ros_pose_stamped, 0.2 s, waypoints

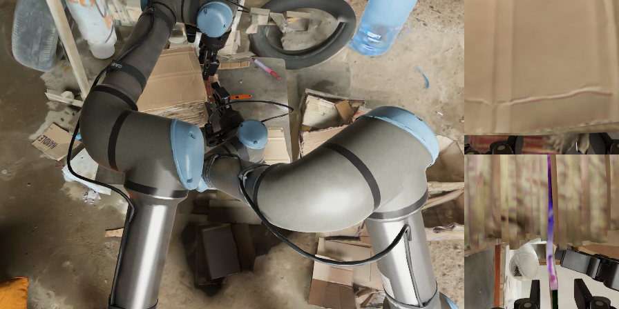R 729 72 104, 88 46 3, -3 0 100, 36. L 793 120 121, -10 31 -94, 96 29 0, 66. Camera 35 -30 923, 50 3 -87, 8 -100 1
right_pose: {position: {x: 0.7292, y: 0.0724, z: 0.1043}, orientation: {x: 0.357, y: 0.598, z: 0.612, w: 0.374}}
right_gripper: {position: 0.0356}
left_pose: {position: {x: 0.7929, y: 0.1202, z: 0.1211}, orientation: {x: -0.587, y: -0.792, z: -0.098, w: 0.135}}
left_gripper: {position: 0.0662}

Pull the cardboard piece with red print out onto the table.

right_pose: {position: {x: 0.7336, y: 0.0736, z: 0.1019}, orientation: {x: 0.357, y: 0.599, z: 0.611, w: 0.375}}
right_gripper: {position: 0.0361}
left_pose: {position: {x: 0.7930, y: 0.1250, z: 0.1218}, orientation: {x: -0.584, y: -0.796, z: -0.095, w: 0.130}}
left_gripper: {position: 0.0667}
